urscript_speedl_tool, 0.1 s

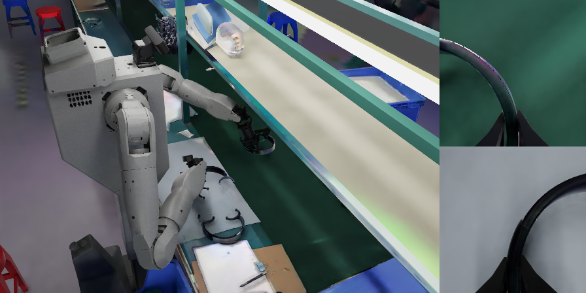R -134 1241 1522, -20 82 54, 94 1 34, 12. L 189 1240 1775, 44 89 -15, -29 -2 -96, 12. Camera 1304, 0 56 83, 100 0 0

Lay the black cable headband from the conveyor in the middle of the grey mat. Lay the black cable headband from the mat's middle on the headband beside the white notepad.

speedl(in_tool([0.002, -0.001, -0.078, 0.04, 0.03, -0.01]), a=5) # right
rq_move(255) # right
speedl(in_tool([-0.078, 0.131, -0.032, -0.21, -0.03, 0.31]), a=5) # left
rq_move(255) # left
